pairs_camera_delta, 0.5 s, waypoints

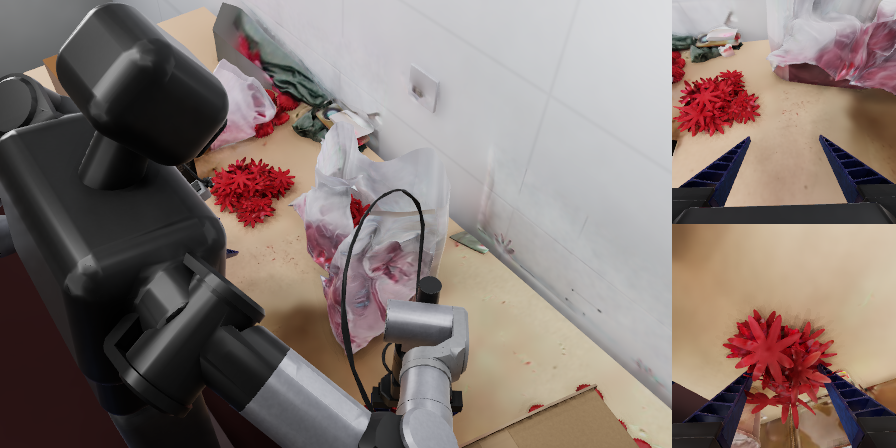R 138 352 1164, 0 66 75, 100 4 -3, 89. L -234 24 1363, 70 12 70, 47 66 -58, 103. Camera 1141, 0 -66 -75

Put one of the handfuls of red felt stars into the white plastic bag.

R: position x=+0 y=+8 z=+11 rotation rx=+0.0 ry=-0.1 rz=+0.1 grip=-5
